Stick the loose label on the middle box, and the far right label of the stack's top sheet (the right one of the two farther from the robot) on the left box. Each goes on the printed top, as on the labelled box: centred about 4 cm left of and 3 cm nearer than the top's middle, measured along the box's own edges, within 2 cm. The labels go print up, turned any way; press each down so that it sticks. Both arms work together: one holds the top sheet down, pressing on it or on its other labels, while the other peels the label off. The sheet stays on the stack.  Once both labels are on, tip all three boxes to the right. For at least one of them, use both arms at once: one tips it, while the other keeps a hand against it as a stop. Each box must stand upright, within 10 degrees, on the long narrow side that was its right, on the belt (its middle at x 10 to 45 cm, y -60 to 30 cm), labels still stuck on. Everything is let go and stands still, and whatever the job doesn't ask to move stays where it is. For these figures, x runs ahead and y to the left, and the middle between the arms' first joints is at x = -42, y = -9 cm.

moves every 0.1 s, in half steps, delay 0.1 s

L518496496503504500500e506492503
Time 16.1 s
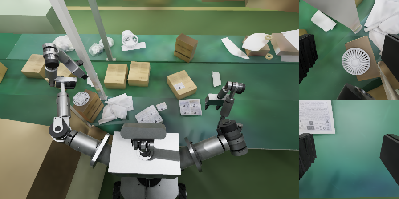C561 R613768378500600502600500493072e617750337 L397692405501595531569522431072e366682383

L565488480510514501500e520472506
L606486459516522504500e533450507
L616494438514526509500e540438506
L592506434510524510500e537444503
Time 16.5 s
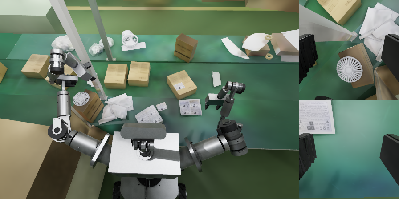C561 R613768378500600502600500493072e617750337 L416690397504592539560529425072e371675384

L551510452506516509500e524462501
L518506482503506503500e508486500
L501504496
hold
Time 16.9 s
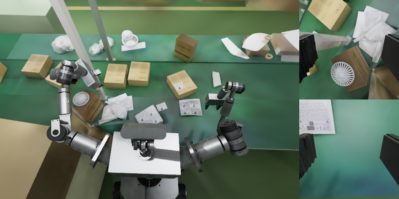C561 R613768378500600502600500493072e617750337 L423691390504591541554533422072e375669385

hold
hold
L508506500497502500500e504502501
L527514501493502499500e513506504
L554528503487504496500e521514507
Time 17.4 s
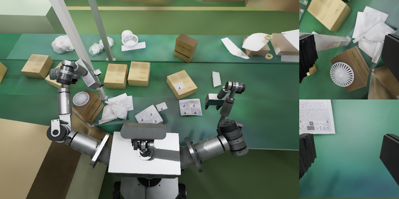C561 R613768378500600502600500493072e618750337 L426692390505592539554531421072e376670385

L579546506482504493500e532524510
L599560509479504490500e540532511
L617574510477504489500e545538511
L626588513477502489500e552544510
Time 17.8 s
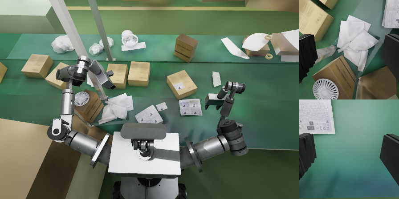C561 R613768378500600502600500493072e618750337 L448704392514596525553514416072e384676387

L636606517477502489500e559554509
L637618522482502487500e561560504
L636630523486500489500e562564497
L630644520490502490500e565568492
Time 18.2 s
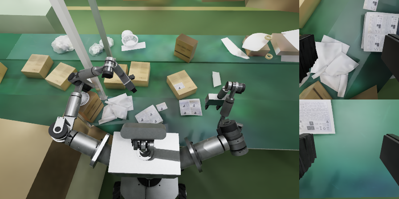C561 R613768378500600502600500493072e618750337 L478728398525596512553497415072e397687388

L622650517496504490500e562572486
L607652512501506493500e559572480
L598648505504508493500e555568476
L589642496507510493500e551566472
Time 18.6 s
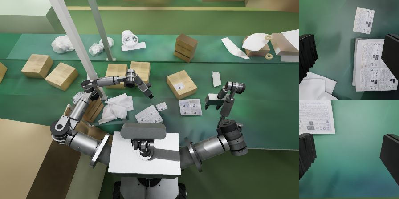C561 R613768378500600502600500493072e618750337 L504759402533594512549493413072e409702384

L575630490509512494500e547562470
L565616483510514496500e541556468
L552594479510514496500e533546470
L540574477507512496500e524536476
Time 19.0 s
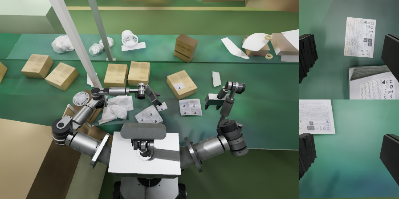C561 R613768378500600502600500493072e618750337 L517781400538591515542498409072e418712379

L530554482506510497500e517526480
L516532487504506499500e511516489
L504512493e501506496
hold
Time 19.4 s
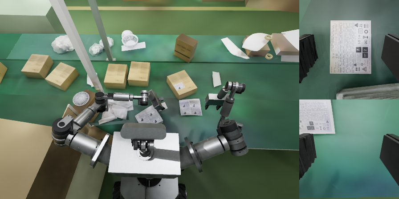C561 R613768378500600502600500493072e618750337 L523791398541590517536501407072e422717376

hold
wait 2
L501504501
L503510500
L503516500
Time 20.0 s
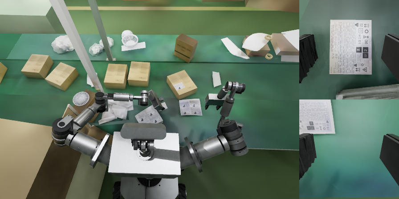C561 R613768378500600502600500493072e618750337 L523792398541590517537501407072e422717375

L503518500
L500520500
L501522499
L501514499
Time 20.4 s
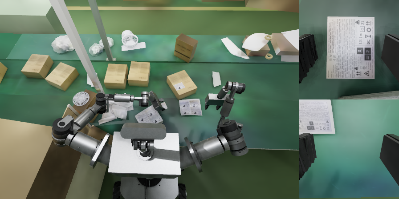C561 R613768378500600502600500493072e618750337 L523796398541590517537501407072e423719374

L500510500e501490504
L500512500e501490504
L494514500
L493510499
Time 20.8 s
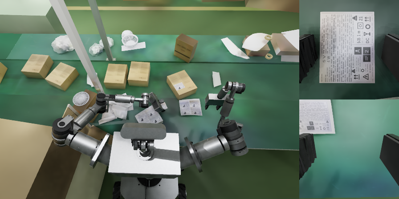C561 R613768378500600502600500493072e618750337 L524798397541590516536501407072e423719374

L496506499
L497502500
L497502500499500501486
L499502499500500500486
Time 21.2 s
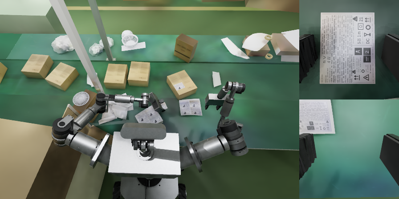C561 R613768378500600502600500493072e618750337 L524798397542589517536501407068e423719374

L500500500500500500494
hold
hold
hold
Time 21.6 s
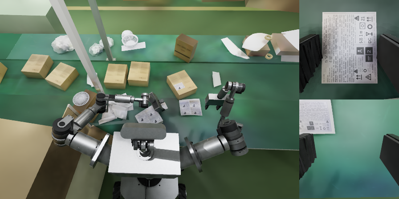C561 R613768378500600502600500493072e618750337 L524798397541589517536501407061e423719374

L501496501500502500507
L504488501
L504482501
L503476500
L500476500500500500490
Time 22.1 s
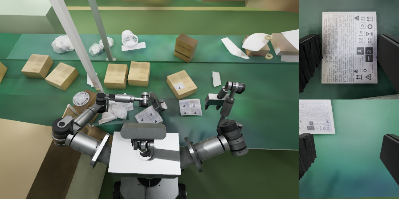C561 R613768378500600502600500493072e618750337 L523796397540590516535501406061e423717375

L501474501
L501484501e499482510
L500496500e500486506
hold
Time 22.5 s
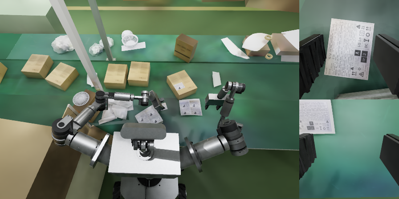C561 R613768378500600502600500493072e618750337 L524792397541590516536500407053e423715376

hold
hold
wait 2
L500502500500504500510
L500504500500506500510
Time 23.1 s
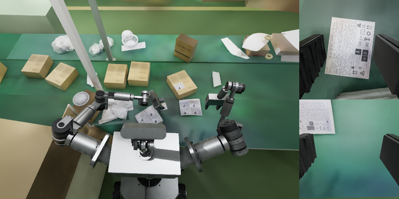C561 R613768378500600502600500493072e618750337 L524793397541590516535501406056e423714376

L500506500500506500500
L500504500500508500500
L500504500500506500500
L501504501500506500510
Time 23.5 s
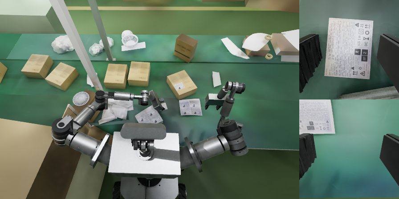C561 R613768378500600502600500493072e618750337 L524793397542590514531501405062e423714376

L500504500500508500510
L500504500500508500500
L500504500500508500500
L501504501
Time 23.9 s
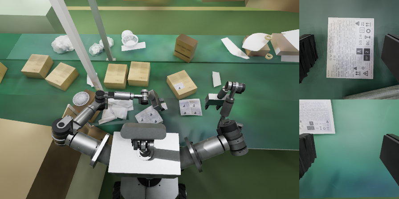C561 R613768378500600502600500493072e618750337 L523794398542590512525501403072e423714376

hold
Le500490503
Le499490504
hold
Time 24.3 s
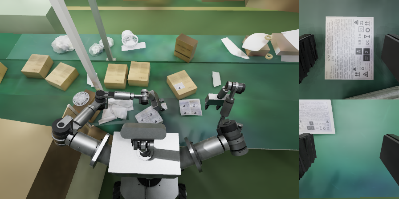C561 R613768378500600502600500493072e618750337 L524795397542590511525500403072e423714376

hold
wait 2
L500504500
L500508500
L500508500
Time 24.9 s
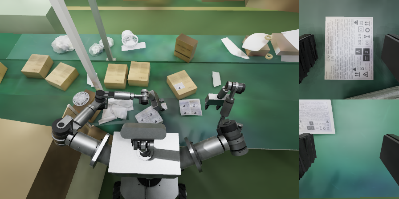C561 R613768378500600502600500493072e618750337 L524795398542590511525500403072e423714377

L501506501
L500506503
L499504501
L500504500
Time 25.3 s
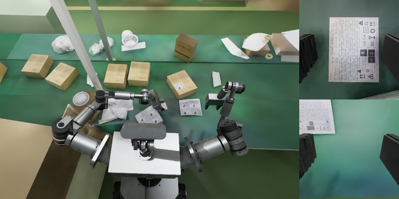C561 R613768378500600502600500493072e618750337 L524796399542590512525501403072e423714376

L500506500
L500506500
L500506500
L500504500
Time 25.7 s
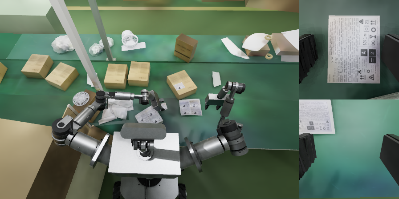C561 R613768378500600502600500493072e618750337 L524797399542590512525501403072e423714376

L500504500e501490504
L499504499e500490506
L497504500
L497504500
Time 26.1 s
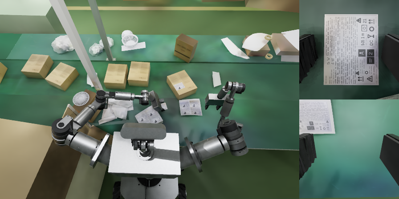C561 R613768378500600502600500493072e618750337 L524798398543590511524501403072e424714376

L496504499
L496504499
hold
hold
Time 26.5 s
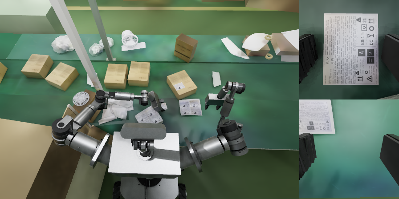C561 R613768378500600502600500493072e618750337 L524798398543590511524501403072e423714376

L500500500500502500486
L500500500500502500486
L500500500500500500495
hold
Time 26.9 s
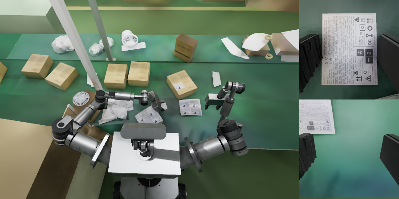C561 R613768378500600502600500493072e618750337 L524798398543590511523501403062e423714376

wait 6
L501494501
L504488504
L504484501
L503484500
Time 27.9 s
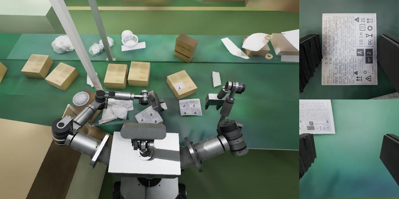C561 R613768378500600502600500493072e618750337 L523798398542590511523501403062e423713377

L501480501
L499474501
L499472504
L497472506
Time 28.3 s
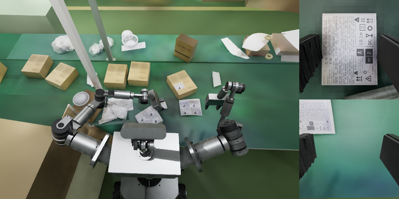C561 R613768378500600502600500493072e618750337 L523794398542590511523501403062e423711378

L497472506
L497474508
L494474508
L493474510
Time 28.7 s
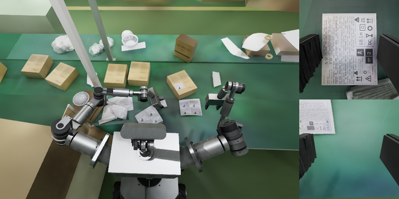C561 R613768378500600502600500493072e618750337 L522787399542590511524501403062e421708380

L494476508
L496476510
L494474511
L491474511
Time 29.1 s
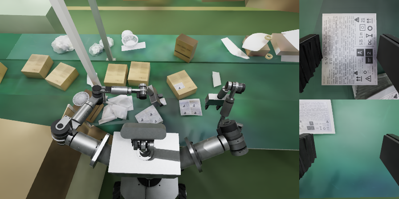C561 R613768378500600502600500493072e618750337 L521783401542590511524501403062e420705381

L491474511
L494480508
L494482511
L493478513
